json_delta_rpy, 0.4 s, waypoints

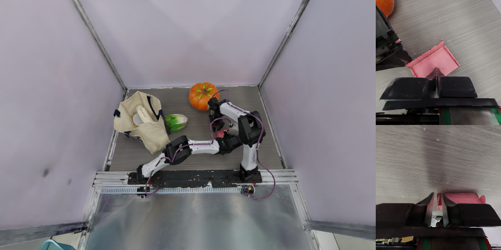R 317 -162 34, 6 1 -100, 19 -98 0, 22. L 250 -237 44, 78 -33 -53, -39 -92 0, 0. Camera -170 16 951, 50 2 -87, -1 -100 -3

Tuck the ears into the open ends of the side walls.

{"right": {"position": {"x": 0.4, "y": 7.8, "z": -1.0}, "rotation": {"roll": 0.1, "pitch": -0.3, "yaw": -0.5}, "grip": 0.26}, "left": {"position": {"x": -3.7, "y": -0.5, "z": -1.1}, "rotation": {"roll": 1.0, "pitch": 0.5, "yaw": -0.7}}}
